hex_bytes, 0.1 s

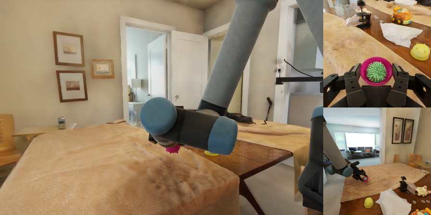R 36 193 574, 16 50 85, 98 0 -18, 56. Camera 274, 0 11 99, 100 2 0

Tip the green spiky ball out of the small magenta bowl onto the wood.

8088088048047E8802D06
